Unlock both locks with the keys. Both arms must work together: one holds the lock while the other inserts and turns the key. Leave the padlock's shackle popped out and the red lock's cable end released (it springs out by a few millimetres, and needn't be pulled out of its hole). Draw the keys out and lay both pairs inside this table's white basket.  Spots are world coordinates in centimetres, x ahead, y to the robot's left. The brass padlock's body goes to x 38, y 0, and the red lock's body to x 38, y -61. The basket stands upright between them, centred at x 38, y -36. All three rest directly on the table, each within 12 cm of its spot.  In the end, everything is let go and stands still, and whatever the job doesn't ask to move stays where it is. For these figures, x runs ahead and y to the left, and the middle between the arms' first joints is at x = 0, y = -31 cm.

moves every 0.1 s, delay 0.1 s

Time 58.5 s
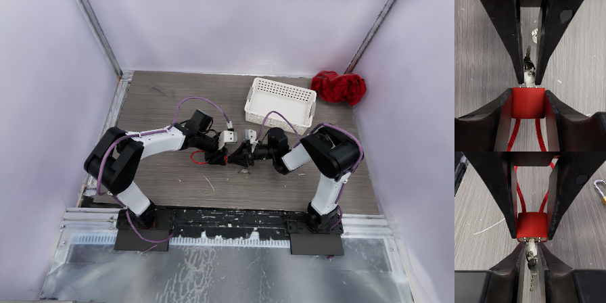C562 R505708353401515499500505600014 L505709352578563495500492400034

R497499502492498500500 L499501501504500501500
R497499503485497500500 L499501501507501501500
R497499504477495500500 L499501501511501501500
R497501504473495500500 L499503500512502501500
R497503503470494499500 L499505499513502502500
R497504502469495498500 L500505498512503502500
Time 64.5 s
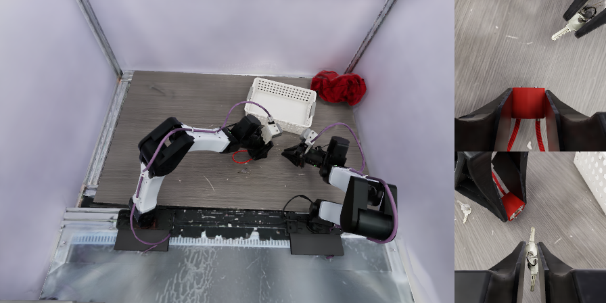C562 R561705361421526556557498582014 L546715365577561521531494405034

R539498504495511498500 L548488531507482493500
R539497505496511499500 L547487531507482493500
R539497504496512499500 L547486530507482494500
R539497505495512500500 L546487529507482494500
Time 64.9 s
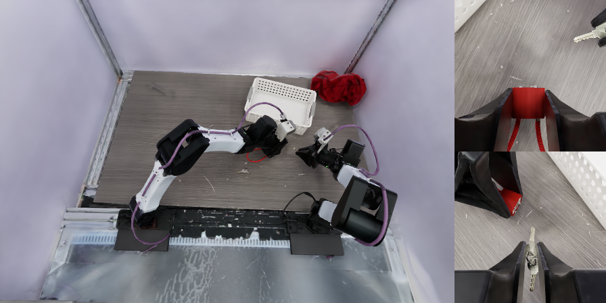C562 R575705363433530567570498571014 L560716370576558531540496409034

R538497505495512500500 L542489528506482495500
R540497507495512500500 L541493527505482496500
R541498507495513500500 L539497526505482497500
R541499508494513500500 L538497526505482498500
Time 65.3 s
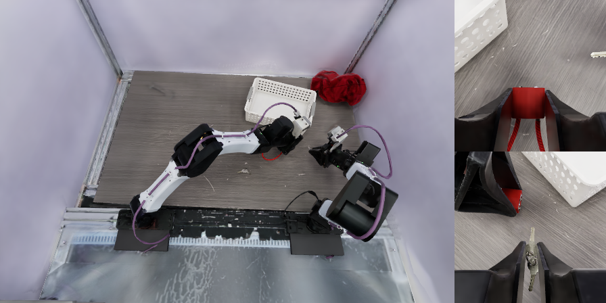C562 R589704364444533576580498560014 L575715375574553541550498413034

R539499508494513500500 L527504521504485498500
R534500507495511499500 L517508516503487499500
R529501506495510500500 L508511513503489499500
R525501505495508500500 L506508514503490498500
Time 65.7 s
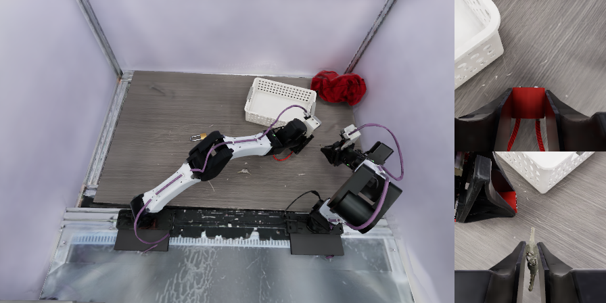C562 R600703365454535582587499549014 L584719378570553548557499418034

R521501506495507501500 L507502513504491497500
R519500506496506501500 L508497511504492496500
R516501505496506501500 L509492510504493496500
R513501504496505501500 L508493509504494496500
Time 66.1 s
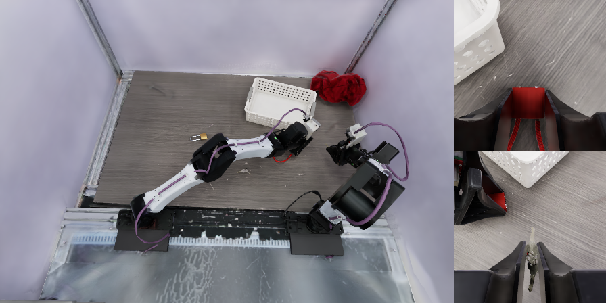C562 R605703366459537584590498544014 L585724380568554550560500420034

R511500504497504501500 L506496508504494496500
R509499505498503501500 L504499508504494497500
R507499504498502501500 L504499507503494497500
R506500504498502501500 L504500507503494497500
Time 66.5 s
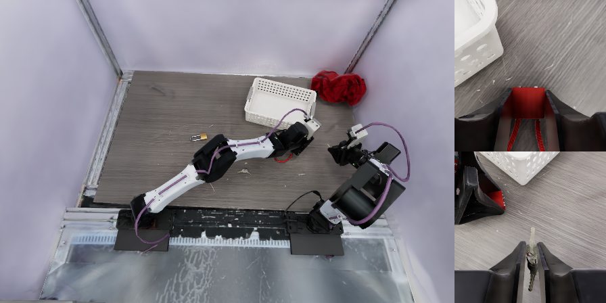C562 R607703366461538584591499542014 L586724380568553551560500420034

R506500504498502501500 L503501507503495497500
R505500504498502501500 L503501507503495497525
R504500503 L502501507503495497525
R502499502 L502501507503495497520
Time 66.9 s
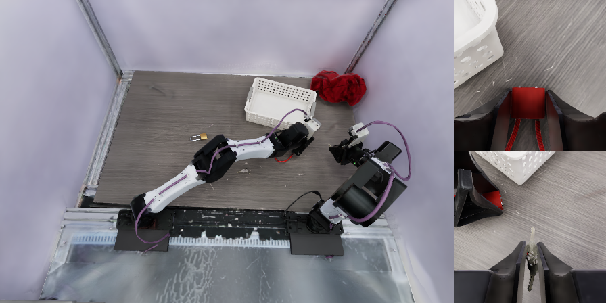C562 R608704366462539584591500541014 L587724380568552551560500420047

L502501506503495498500
L502501506503495498500
L501501506503495498500
L501501504502496499500
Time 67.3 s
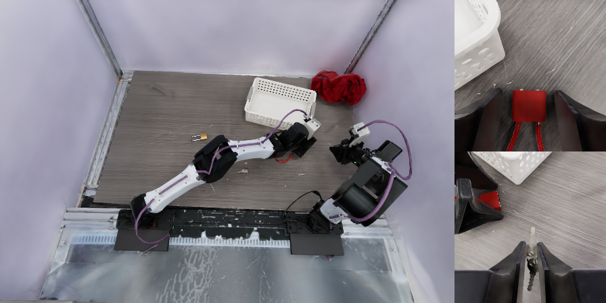C562 R609703367463539584592501540014 L587724381568551554562500421057

L500501503
hold
hold
L499502499
